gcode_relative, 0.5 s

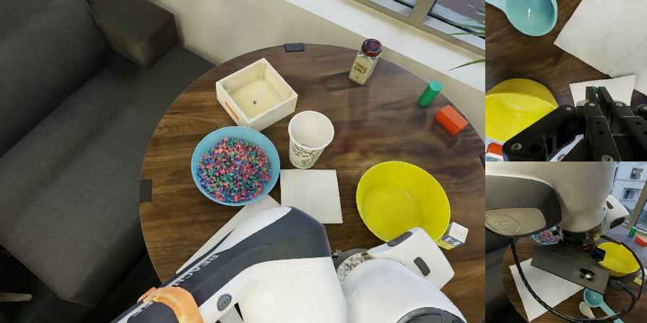R 571 -92 125, 36 20 -91, -48 88 0, 8. Camera 353 -57 742, 35 29 -89, 65 -76 1

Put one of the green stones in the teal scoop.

G91 G1 X-9.4 Y-47.6 Z-31.7 A-1.0 B2.2 C-3.2 S0.5
